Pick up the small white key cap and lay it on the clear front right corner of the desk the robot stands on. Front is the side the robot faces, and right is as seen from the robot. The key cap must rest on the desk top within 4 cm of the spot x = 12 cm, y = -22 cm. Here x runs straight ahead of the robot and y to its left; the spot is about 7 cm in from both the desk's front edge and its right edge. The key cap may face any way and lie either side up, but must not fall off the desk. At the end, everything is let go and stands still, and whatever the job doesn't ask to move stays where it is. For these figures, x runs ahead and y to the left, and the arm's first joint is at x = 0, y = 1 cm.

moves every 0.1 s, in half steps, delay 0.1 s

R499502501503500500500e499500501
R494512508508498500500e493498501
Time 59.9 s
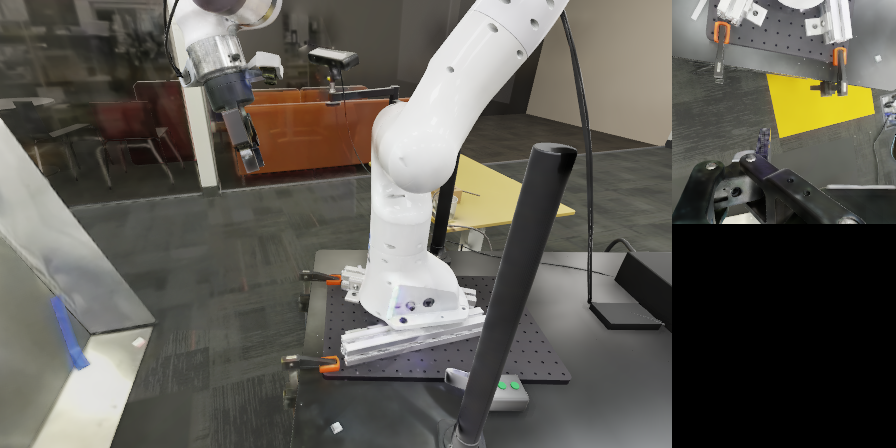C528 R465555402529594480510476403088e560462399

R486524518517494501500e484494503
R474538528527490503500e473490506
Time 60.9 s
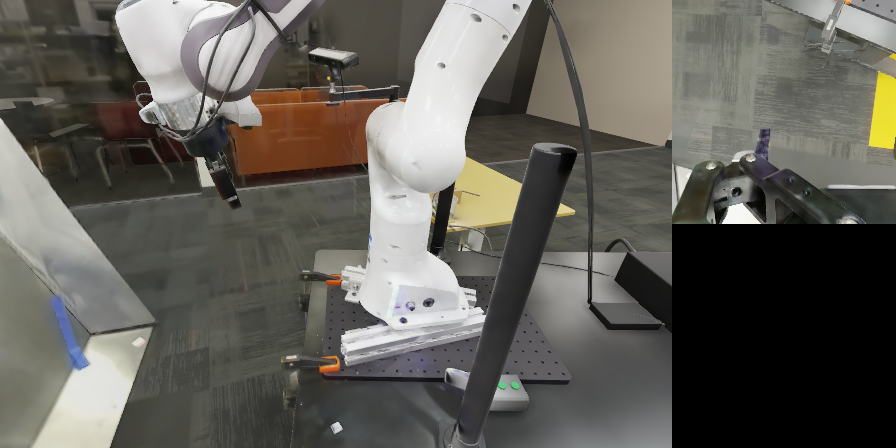C528 R445573410511593536545528415088e544457399

R403582393530420527500e411490476
R422592360520414525500e411494470
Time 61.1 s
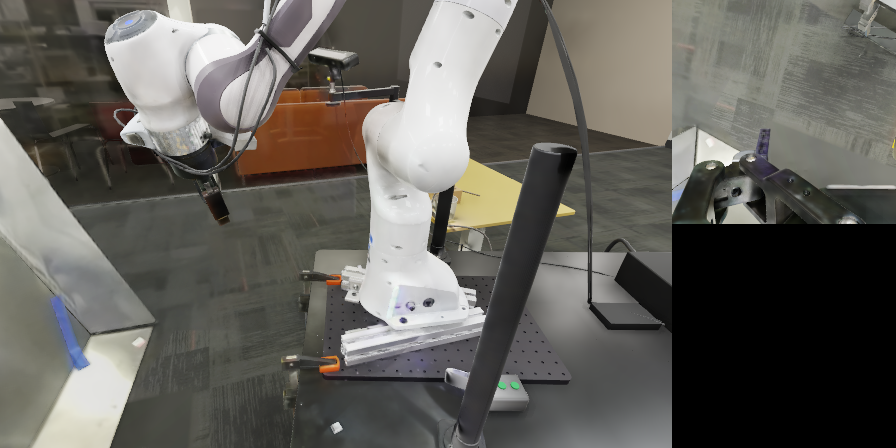C528 R437579404496589545559539429088e537456398

R452600328510408518500e413498463
R490610304501404510500e413500457
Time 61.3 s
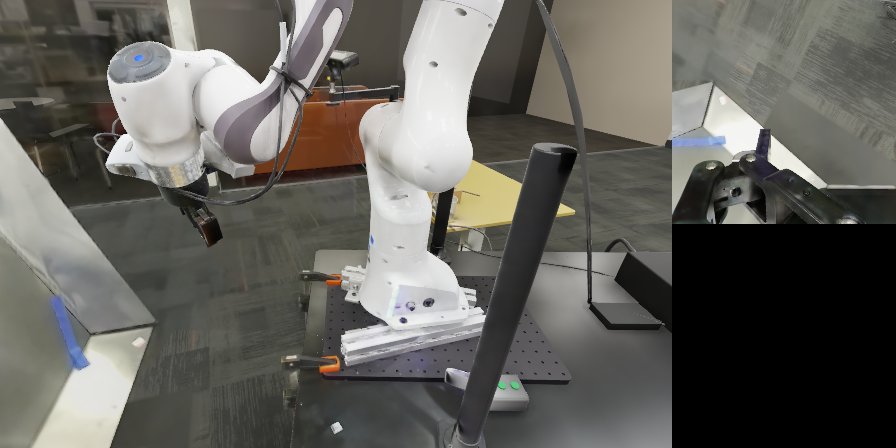C528 R433584395484587547569544442088e533456396

R532616291494404503500e419504452
R577620290486404494500e423508448
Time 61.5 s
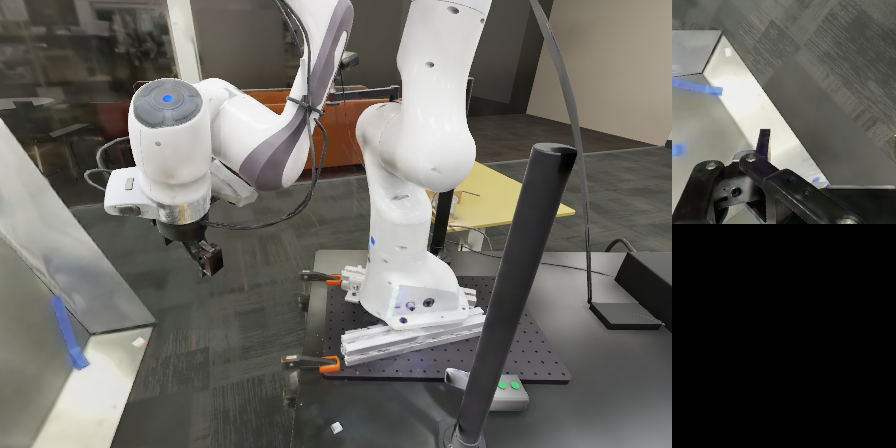C528 R433594376467586539582547467088e525456393

R620620302482408484500e431512444
R659616324480412475500e438514443
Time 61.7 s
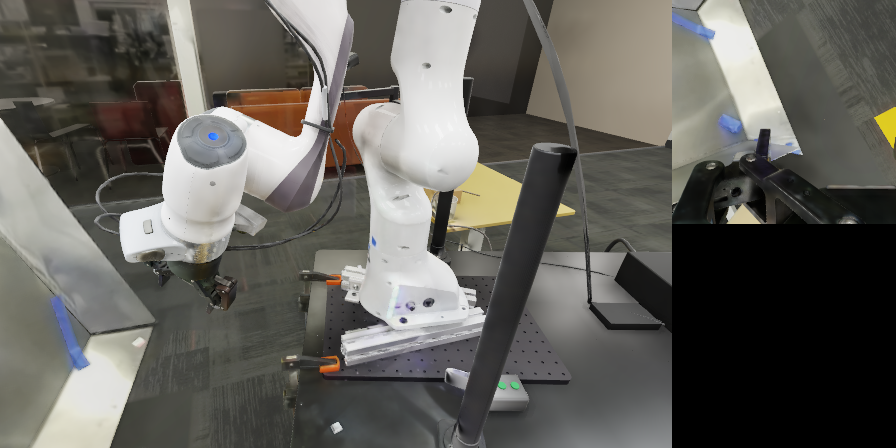C528 R440603360461588527589544488088e520457389

R687606352482418468500e443516443
R704592383482426462500e450518445
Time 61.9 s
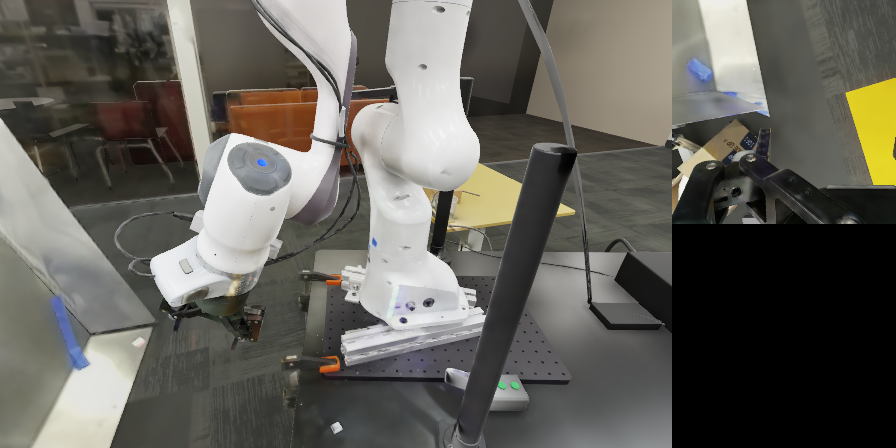C528 R454612348463592514593537508088e516458384

R707576413485434460500e456518448
R698560442488442460500e464518451
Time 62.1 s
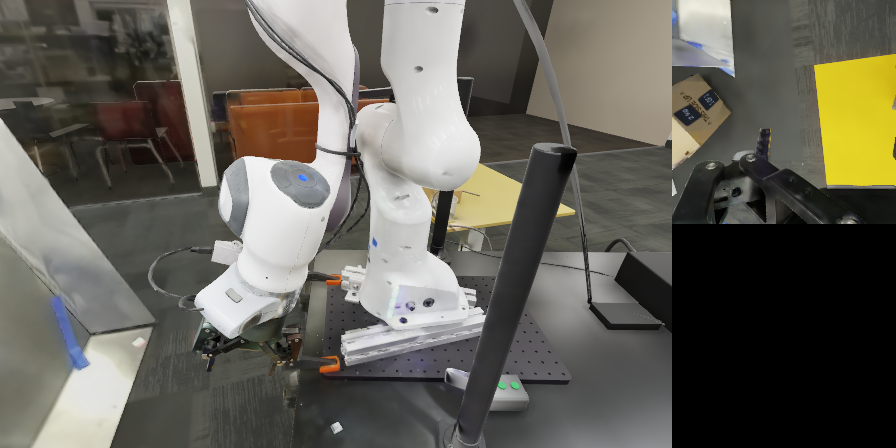C528 R470619341471596504593527524088e513459381

R682544465491450463500e473516455
R655530484493460466500e479514462
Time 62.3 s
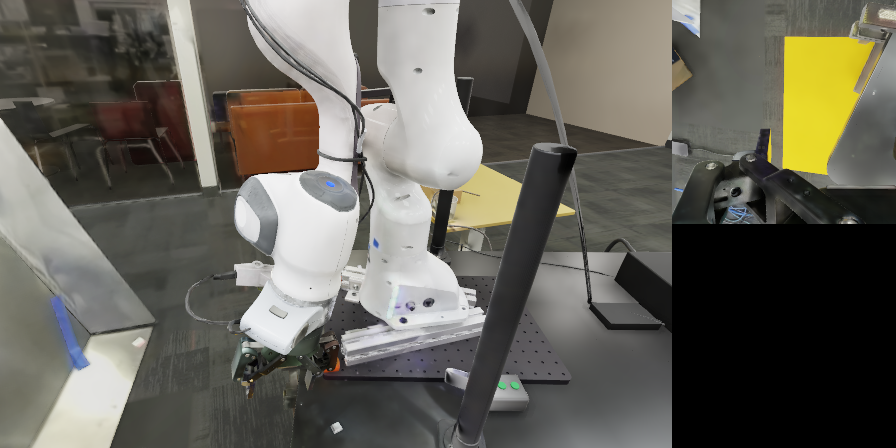C528 R485623337480598498591519537088e510460377

R618518496494470473500e484512471
R578510500497482481500e490508482
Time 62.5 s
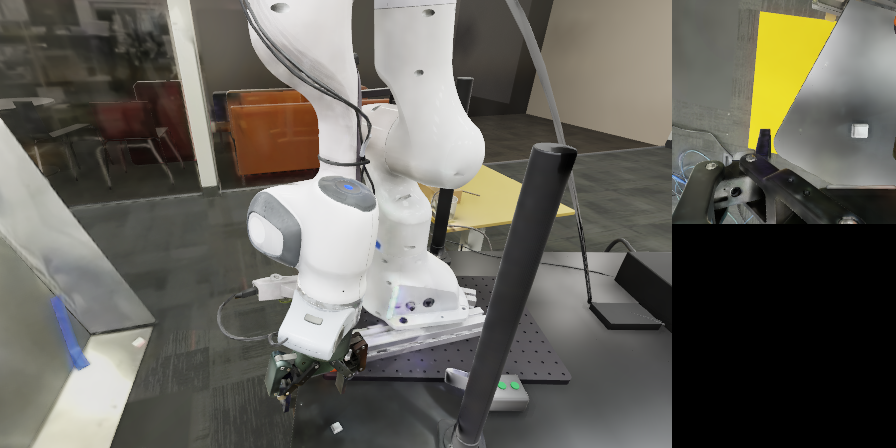C528 R495625337488599496588512546088e509461375

R541504501498490489500e495504491
R520498498497496494500
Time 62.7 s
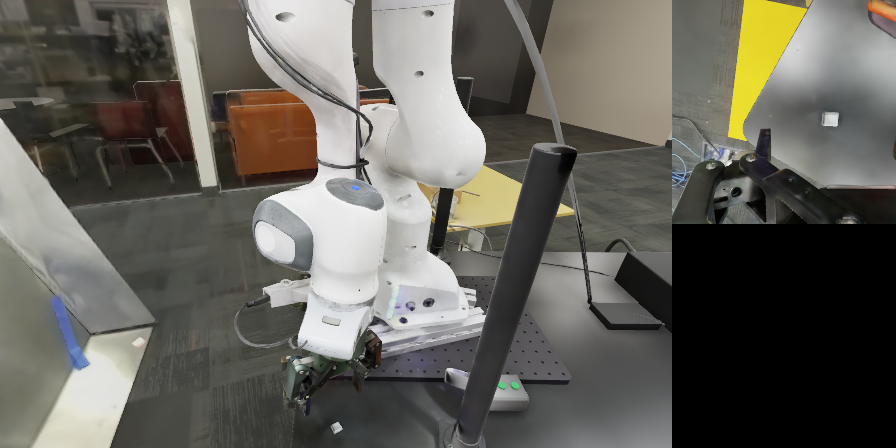C528 R498625337491600495587510548088e508461373

R512496495
R507494493
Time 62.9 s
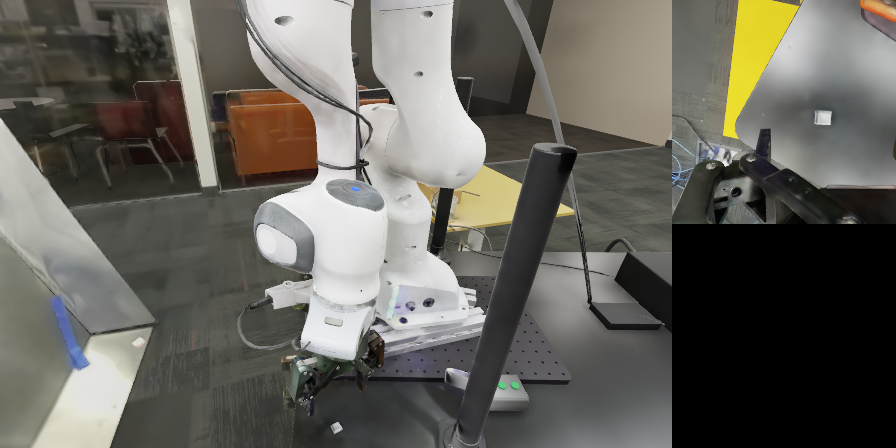C528 R500626337492600495587509549088e508462373

R506494495
R505494493
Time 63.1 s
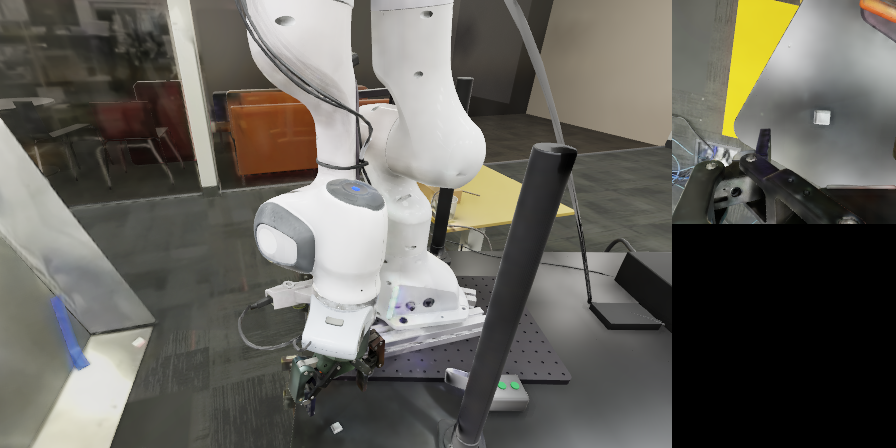C528 R500626337493600495586509549088e508462373

R503496494
R500496497
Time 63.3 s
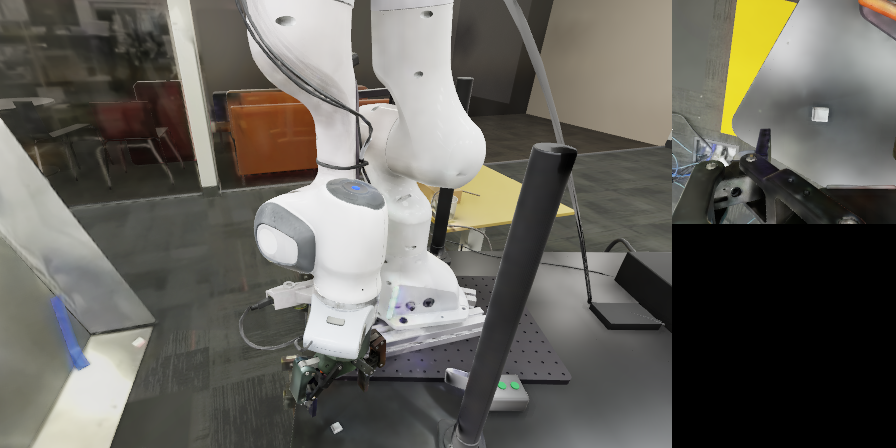C528 R501626337494600495586508550088e508462373

R497496497
R496496496
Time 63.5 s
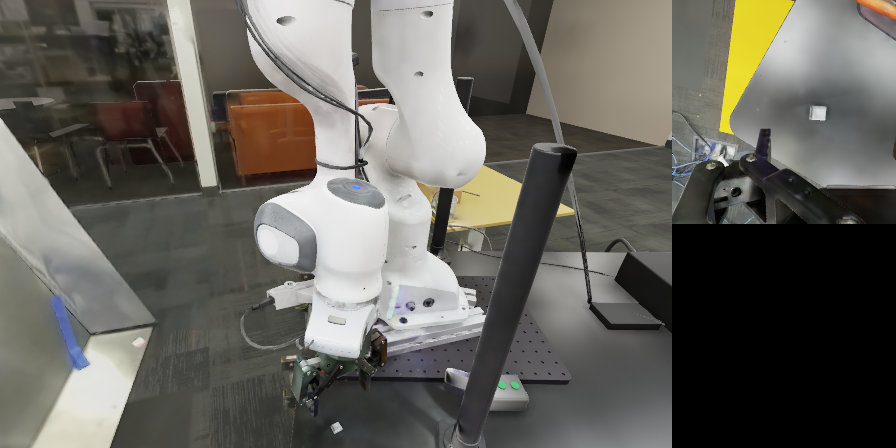C528 R501625337494600494586508550088e508462373

R496496496
R496498496
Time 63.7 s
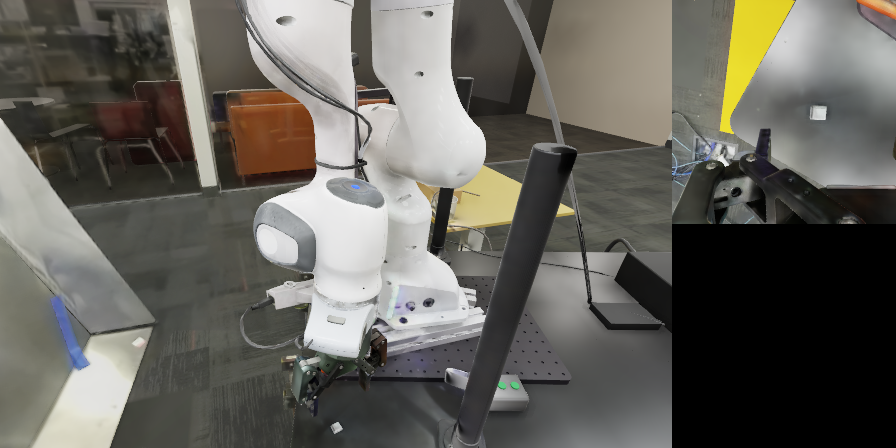C528 R501625337494600494586508550088e508462373

R497498497
hold
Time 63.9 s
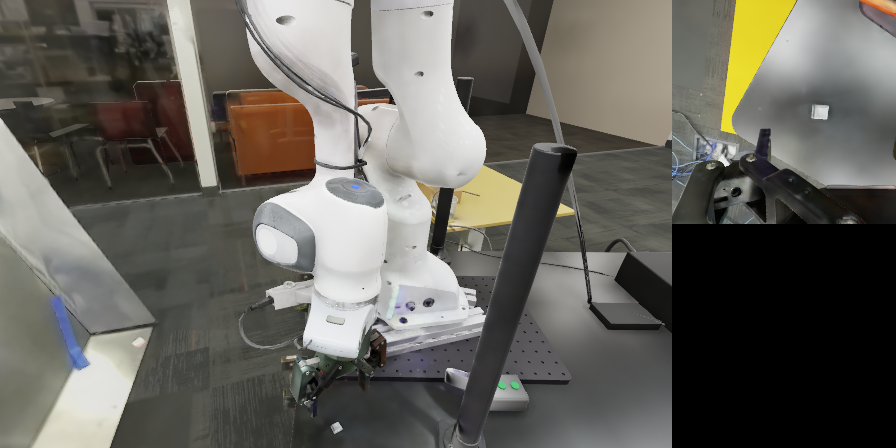C528 R500625337494600494586509550088e508462373

hold
hold
R496508498501500499460
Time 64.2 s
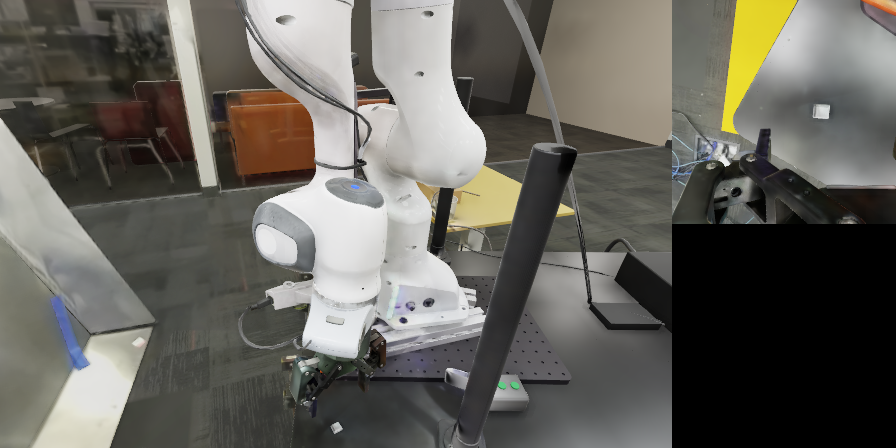C528 R500625337494600494586509549088e508462373

R492516497501500499460
R492526497503500497460
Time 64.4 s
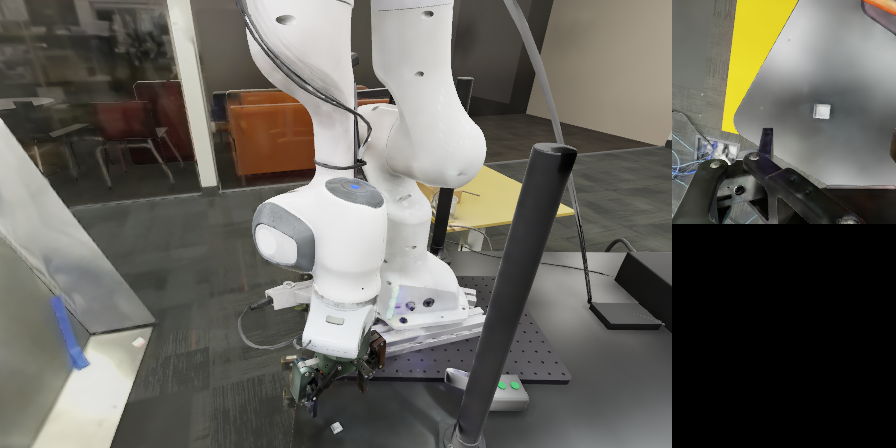C528 R500625336493600494586509550080e508462373

R496536498506500495460
R500546500507500493466
